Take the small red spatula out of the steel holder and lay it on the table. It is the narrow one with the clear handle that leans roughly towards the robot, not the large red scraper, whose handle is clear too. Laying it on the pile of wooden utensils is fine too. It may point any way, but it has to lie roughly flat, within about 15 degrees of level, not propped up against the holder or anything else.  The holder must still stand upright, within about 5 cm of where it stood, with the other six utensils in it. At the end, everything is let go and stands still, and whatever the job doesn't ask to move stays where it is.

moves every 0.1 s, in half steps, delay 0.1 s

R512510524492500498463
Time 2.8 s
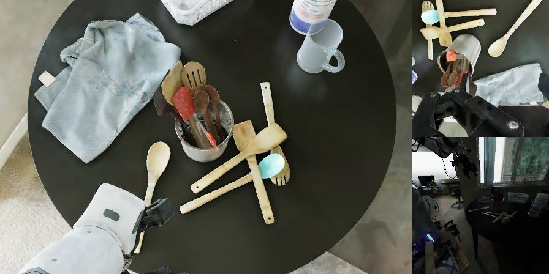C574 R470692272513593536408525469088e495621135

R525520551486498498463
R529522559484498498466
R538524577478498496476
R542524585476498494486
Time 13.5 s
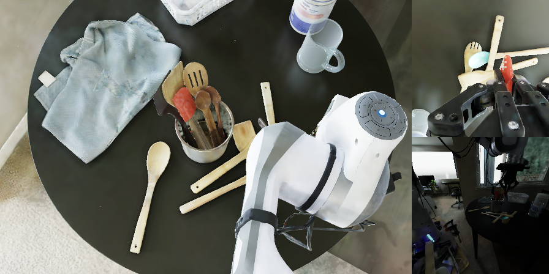C574 R549717295491600500407491465010e507624188

R553570525520508516490
R546558519516506512490
R548562519516506512490
R548564525518508512490
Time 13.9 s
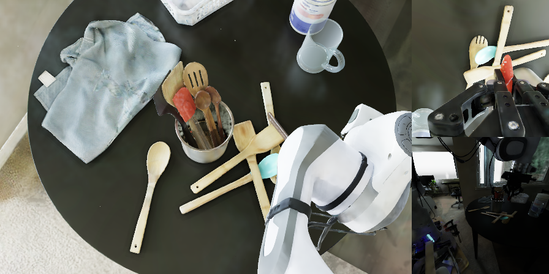C574 R555725298482598507407486467010e510627192

R553570529520508514490
R546558523516506510490
R548562525516506510490
R547566531516508512490
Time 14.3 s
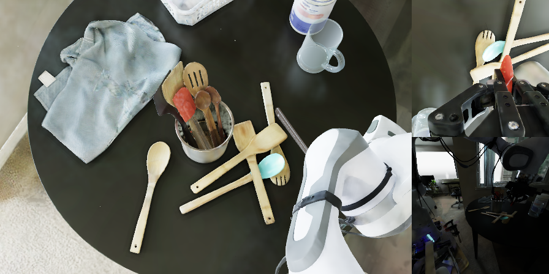C574 R562735300474595516407479469010e516631197

R551572535518508514490
R541560529514506510490
R543566529516508510490
R541570533518508512490
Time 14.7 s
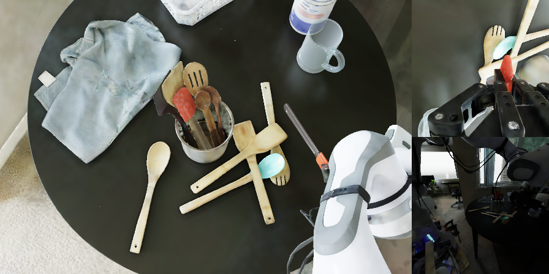C574 R569744303466591524408474471010e522636202

R545578535520510516490
R539564527514508510490
R539570527514508510490
R537574529516508512490
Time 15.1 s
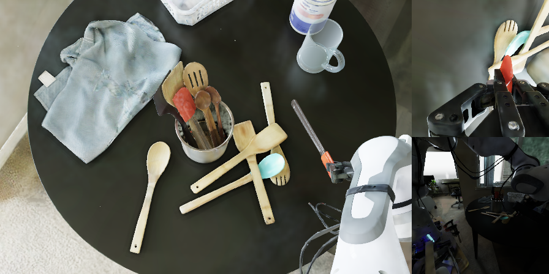C574 R574754306460586532409468473010e529643206

R537582533518508516490
R532568525514508512490
R532574523514508512490
R526576525514508514490
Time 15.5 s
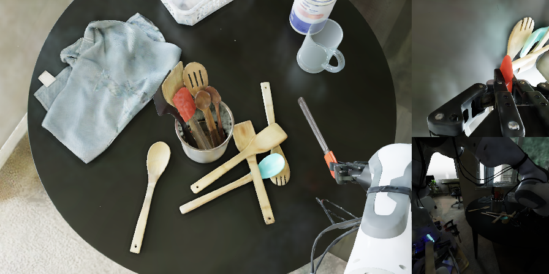C574 R579764309455580540411462474010e536651209

R526584525516508516490
R520568518514506512490
R516576514510504508490
R510580514506502504490
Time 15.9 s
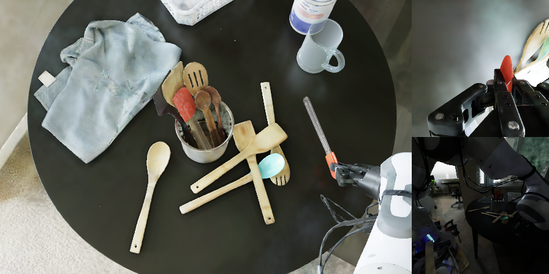C574 R582776311451574547413458474010e543660211

R506566514
R504546514502500500518
R504524512500500498518
R504510508500502498518
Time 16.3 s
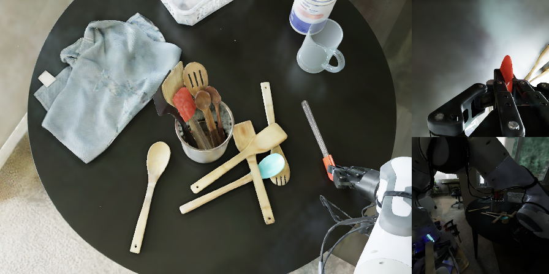C574 R582783312449572547414457474014e545666213

R502504506500502498509
R500504502
R500506500
R500506498
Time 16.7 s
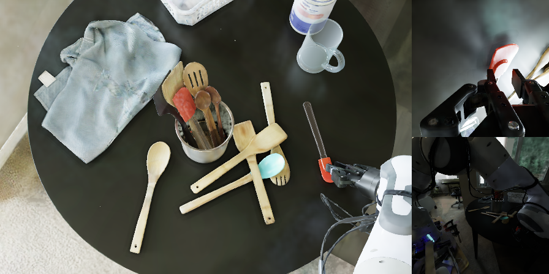C574 R583783313450572547414457473028e546667213

R500506498
R500506498
R500504496
R498502496
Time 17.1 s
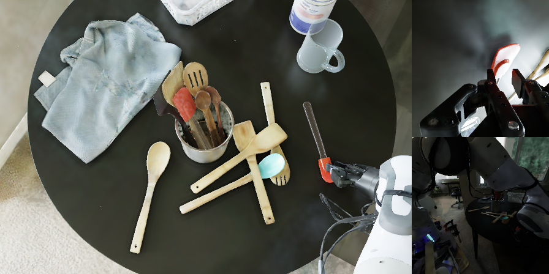C574 R583784313450572548413458474028e546667213

R510480484498500500512
R521456472498500500512
R525418466498500500520
R523384466498498500511
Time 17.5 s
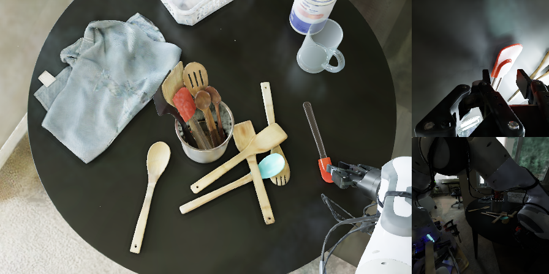C574 R585783312451573549413458475040e546666212

R509366468498498502510
R497360468
R487400470496496504500
R481442470494496504500
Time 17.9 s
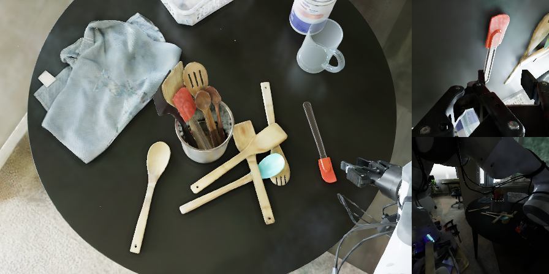C574 R590764311453572550412460475051e545658208

R481476472494496504500
R481494474494496504500
R482496476494496504500
R486492480496496504500
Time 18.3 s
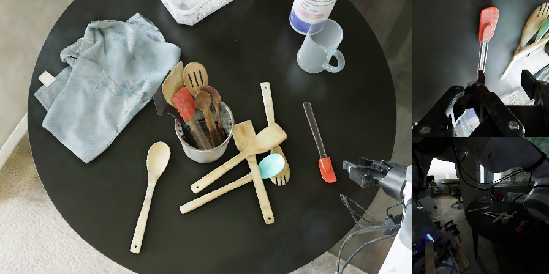C574 R589762310452572549412459475051e544655206

R490488484
R494486490
R494490494
R496496498
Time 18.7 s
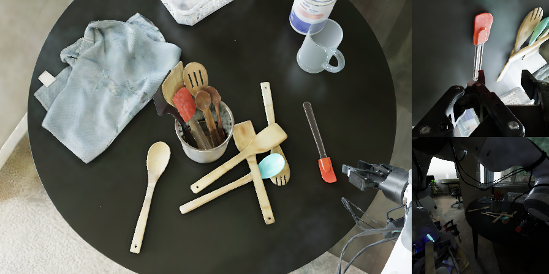C574 R588760308450572548413458474051e544654206

R496502502
R498504502
R502504502
R504504502
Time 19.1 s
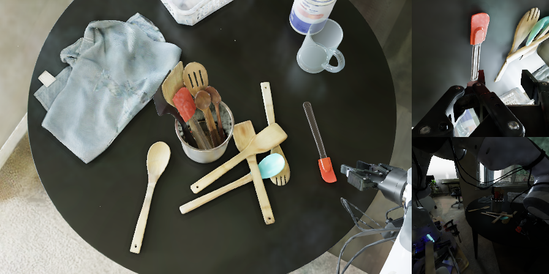C574 R587760308450572547413457474051e543653206

R504502502
R504502502
R504502502
R504502502
R502502504
R502502504
R502502504
R502502504
R502502504
R502502504
R502502504
R502502504
R502502504
R502502504
R502502504
R502502504
R504500504
R504500504
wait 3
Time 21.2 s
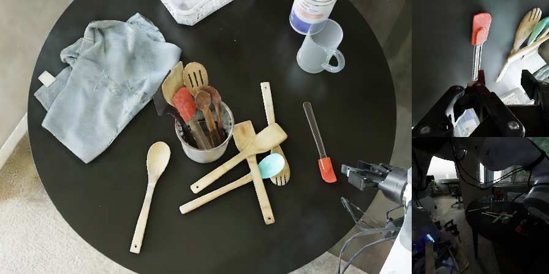C574 R588761308450573548413458474051e543654206

done
